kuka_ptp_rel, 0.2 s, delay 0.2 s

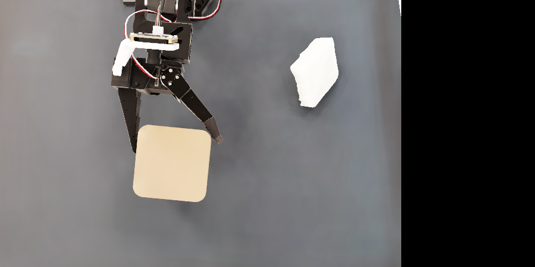R joints 7 -38 81 -31 91, 237 -23 117, 97 -11 -19, -12 -99 -3, 78. Camera 334 28 551, -24 1 -97, 0 100 1

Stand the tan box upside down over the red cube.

PTP_REL {A1 0.82, A2 22.13, A3 -0.58, A4 -21.32, A5 -0.03}
GRIP(50.2)
